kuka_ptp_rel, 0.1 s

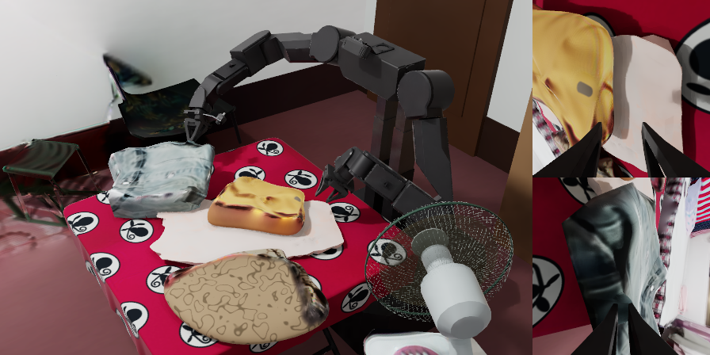R joints -23 70 37 -88 25 22 -26, 454 -399 146, 65 52 -55, 54 19 82, 9. L joints 13 -28 -46 131 3 -68 -73, 238 57 95, 45 -34 -82, -64 51 -57, 39. Camera 1260 1243 1230, -46 -68 -56, -83 56 0

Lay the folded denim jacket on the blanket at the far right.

R: PTP_REL {A1 0.07, A2 -0.31, A3 0.36, A4 0.23, A5 1.10, A6 -0.49, A7 0.13}
R: GRIP(0.0)
L: PTP_REL {A1 0.05, A2 -0.02, A3 -0.05, A4 -0.03, A5 -0.01, A6 0.05, A7 0.04}
L: GRIP(38.3)
